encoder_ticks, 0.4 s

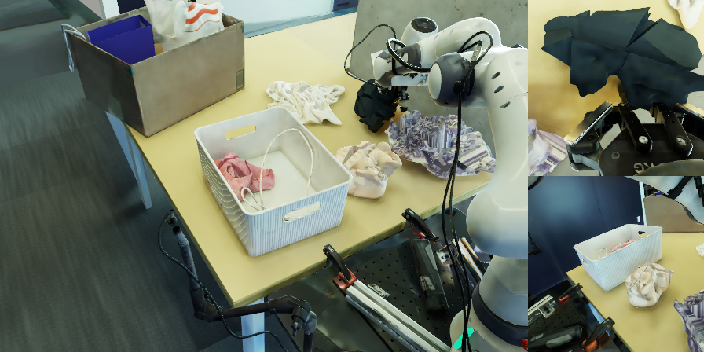R joints -26 65 -2 -61 0 151 86, 777 -405 90, 37 -21 -90, 84 -34 43, 35. Camera -217 604 878, 68 -35 -65, -46 -89 0
1751,2783,2026,1353,2051,3766,3027,35

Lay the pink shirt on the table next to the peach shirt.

1737,2761,2044,1332,2067,3762,2997,70
